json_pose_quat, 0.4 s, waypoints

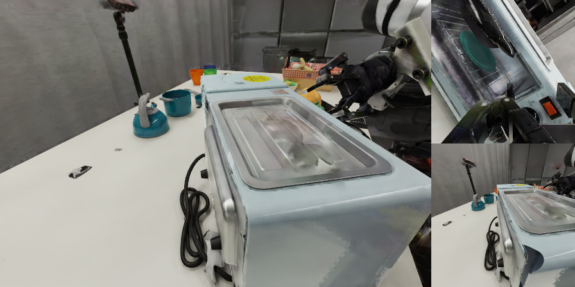R 404 8 189, 61 77 -19, 57 -26 78, 52. Camera 408 450 336, 40 -76 -51, -90 -44 -4
{"arm": {"position": [0.404, 0.008, 0.189], "rotation": [0.004, 0.471, 0.610, 0.638], "gripper": 0.052}}

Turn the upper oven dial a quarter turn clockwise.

{"arm": {"position": [0.404, -0.018, 0.173], "rotation": [-0.120, 0.604, 0.474, 0.630], "gripper": 0.043}}
